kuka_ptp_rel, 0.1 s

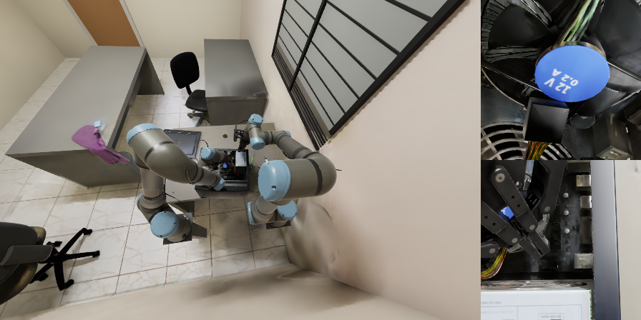R joints 89 -87 121 -124 -76 -83, 458 -121 214, 3 26 -97, 99 -14 0, 18. L joints 39 -64 133 -193 -96 -171, 431 -53 109, 26 -47 -85, 88 48 1, 5. Camera -110 5 1075, 48 -12 -87, -13 -99 6

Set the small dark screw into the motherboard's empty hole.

L: PTP_REL {A1 -0.11, A2 0.54, A3 -0.01, A4 -0.57, A5 0.06, A6 -0.09}
L: GRIP(0.0)
